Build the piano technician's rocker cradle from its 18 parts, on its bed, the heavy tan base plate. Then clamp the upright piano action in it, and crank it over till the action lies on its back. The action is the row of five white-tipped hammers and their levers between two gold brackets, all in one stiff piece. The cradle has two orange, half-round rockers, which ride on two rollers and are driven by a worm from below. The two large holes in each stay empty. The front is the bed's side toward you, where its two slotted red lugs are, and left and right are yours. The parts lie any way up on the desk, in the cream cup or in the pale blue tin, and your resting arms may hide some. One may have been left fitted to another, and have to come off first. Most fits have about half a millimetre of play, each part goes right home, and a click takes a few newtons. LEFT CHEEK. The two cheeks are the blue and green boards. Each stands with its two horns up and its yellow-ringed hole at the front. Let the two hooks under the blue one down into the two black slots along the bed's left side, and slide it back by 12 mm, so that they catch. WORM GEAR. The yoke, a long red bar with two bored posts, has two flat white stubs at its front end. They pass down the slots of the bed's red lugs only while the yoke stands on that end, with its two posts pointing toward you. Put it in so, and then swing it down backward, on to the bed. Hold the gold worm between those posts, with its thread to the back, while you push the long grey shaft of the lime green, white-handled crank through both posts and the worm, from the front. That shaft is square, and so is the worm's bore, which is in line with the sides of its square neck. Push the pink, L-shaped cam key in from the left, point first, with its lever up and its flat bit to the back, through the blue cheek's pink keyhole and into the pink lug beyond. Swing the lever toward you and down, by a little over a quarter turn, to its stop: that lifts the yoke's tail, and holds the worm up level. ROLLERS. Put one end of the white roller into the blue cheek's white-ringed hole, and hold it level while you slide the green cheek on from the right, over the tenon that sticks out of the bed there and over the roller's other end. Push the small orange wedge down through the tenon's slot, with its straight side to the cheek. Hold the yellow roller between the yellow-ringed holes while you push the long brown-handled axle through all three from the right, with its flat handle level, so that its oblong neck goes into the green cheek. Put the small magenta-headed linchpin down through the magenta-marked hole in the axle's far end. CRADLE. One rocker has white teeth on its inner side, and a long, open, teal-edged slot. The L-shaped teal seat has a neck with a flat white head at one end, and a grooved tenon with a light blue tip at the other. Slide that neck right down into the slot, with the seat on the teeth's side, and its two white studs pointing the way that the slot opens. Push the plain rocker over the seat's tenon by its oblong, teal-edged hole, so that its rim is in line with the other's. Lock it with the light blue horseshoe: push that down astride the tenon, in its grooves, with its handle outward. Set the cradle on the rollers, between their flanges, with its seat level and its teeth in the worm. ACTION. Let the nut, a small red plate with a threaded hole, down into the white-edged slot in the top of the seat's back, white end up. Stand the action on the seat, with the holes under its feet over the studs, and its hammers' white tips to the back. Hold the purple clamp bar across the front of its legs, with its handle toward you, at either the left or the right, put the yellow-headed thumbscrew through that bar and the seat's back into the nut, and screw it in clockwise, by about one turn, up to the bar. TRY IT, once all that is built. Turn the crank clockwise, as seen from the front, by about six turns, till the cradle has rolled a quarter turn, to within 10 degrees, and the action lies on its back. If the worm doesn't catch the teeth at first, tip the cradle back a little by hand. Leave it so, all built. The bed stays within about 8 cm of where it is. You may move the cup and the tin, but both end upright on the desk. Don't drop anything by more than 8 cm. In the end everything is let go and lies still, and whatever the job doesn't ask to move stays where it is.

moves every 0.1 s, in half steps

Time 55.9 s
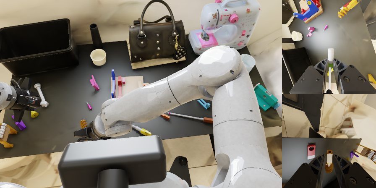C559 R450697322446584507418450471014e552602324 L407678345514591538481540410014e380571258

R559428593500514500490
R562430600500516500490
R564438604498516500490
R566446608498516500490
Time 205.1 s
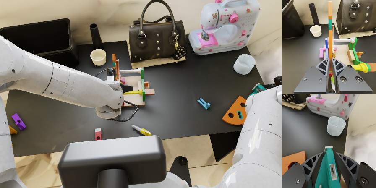C559 R637704377478569569589486543035e586619309 L475687371496575566600501505008e427578311

R500502502500500502465
R502500500500500502465
R500502498500498500479
R500502498500500500481
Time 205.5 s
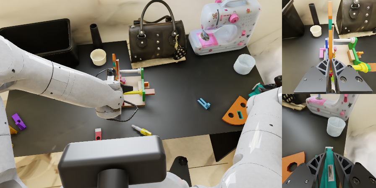C559 R637703378478569569589486543020e587619309 L475687371496575566600501505008e427578311

R500502498500500500481
R500502498500500500481
R500496498
R500492498
R500476500e489490511
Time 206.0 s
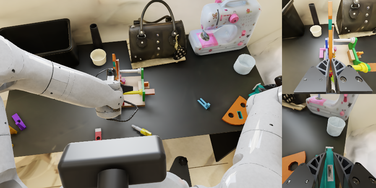C559 R637703377478569569589486543020e587618309 L475687371496575566600501505008e427578311

R500462502
R500464502
R502472500
R500484502
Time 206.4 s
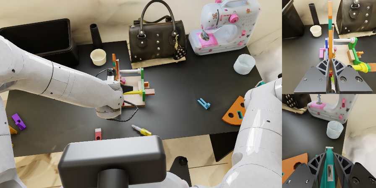C559 R637697377478569569589486543019e584615312 L475687371496575566600501505008e427578311

R500492502
R500496502
R500496502
R500496502
R502494502
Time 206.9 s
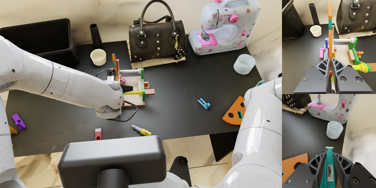C559 R637697377478569569589486543019e584614312 L475687371496575566600501505008e427578311

R500496502
hold
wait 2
R482494503498496500490
R464488504498492500490
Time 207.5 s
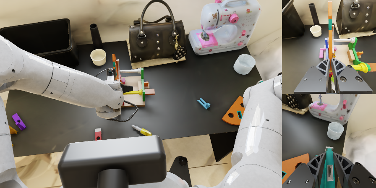C559 R634696377476569568588486545019e582612314 L475687371496575566600501505008e427578311

R423476508496484498490
R398470504494480498490
R377464509494476498490
R375462507492476498490
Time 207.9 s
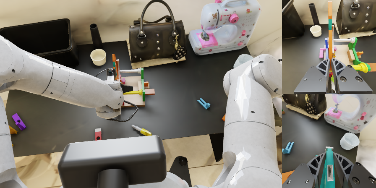C559 R613689378468572561580486558019e567604321 L475687371496575566600501505008e427578311

R373460509494474498490
R373460509496474498490
R371462509494474498490
R371462509494474500490
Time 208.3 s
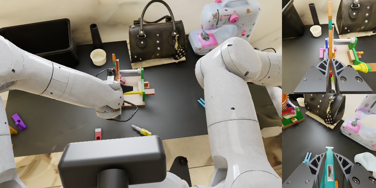C559 R587681380458575551567488573019e548595324 L475687371496575566600501505008e427578311

R371460509496472500490
R373462507498472500490
R371462509498472500490
R369462507496474502490
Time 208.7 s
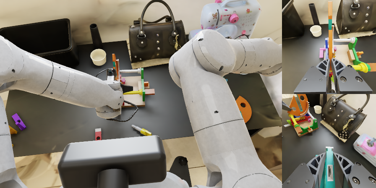C559 R561673382449576540552490585019e532588321 L475687371496575566600501505008e427578311

R369462507498474502490
R369462507498472502490
R369462507498472504490
R369462509500472504490
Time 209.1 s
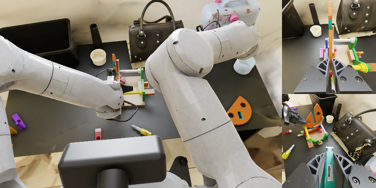C559 R535665383441576528535492593019e520583316 L475687371496575566600501505008e427578311

R369462507500472504490
R367462506500472504490
R367462506500472506490
R367462506500472506490e481482483
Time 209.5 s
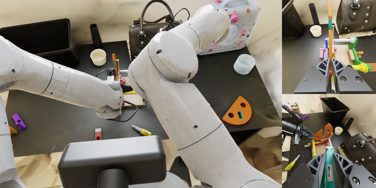C559 R509658384435574516516494598019e512581312 L475687371496575566600501505008e427578311

R369462507502472506490e489484487
R367456508504472508490
R386470506502476508490
R402482504502478506490
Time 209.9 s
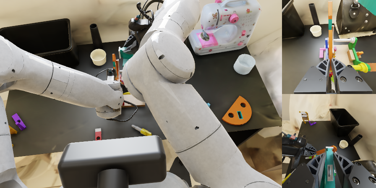C559 R485650386429571505499492600019e510580310 L475687371496575566600501505008e427578311

R438508500500486504490
R468522498500494502490
R490526497
R494520498
